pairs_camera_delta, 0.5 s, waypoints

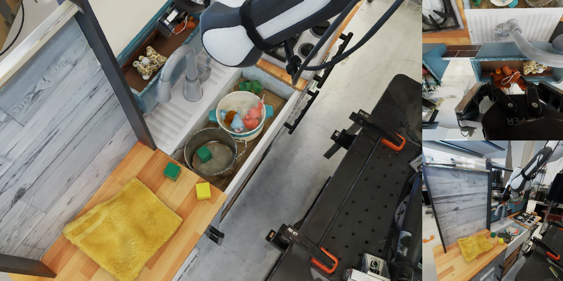R -73 -250 785, -34 9 94, -58 77 -28, 59. Camera 948, 0 -36 -93

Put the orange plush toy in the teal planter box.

position x=-15 y=-7 z=+36 rotation rx=-1.1 ry=+1.8 rz=-1.3 grip=-40
